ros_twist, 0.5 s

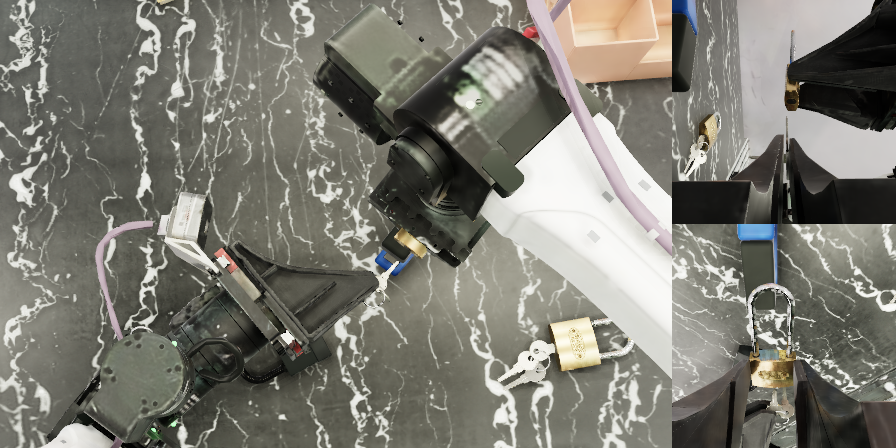R 299 -82 152, 15 -17 -97, -71 -71 2, 29. L 261 -21 137, 58 -81 -2, 2 -2 100, 1. Camera 160 10 750, 24 -3 -97, -10 -100 1

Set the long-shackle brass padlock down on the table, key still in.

right_twist: {linear: {x: 0.000, y: 0.000, z: 0.000}, angular: {x: 0.00, y: 0.00, z: 0.00}}
right_gripper: {position: 0.000}
left_twist: {linear: {x: 0.004, y: -0.005, z: 0.003}, angular: {x: -0.03, y: -0.04, z: 0.02}}
left_gripper: {position: 0.000}
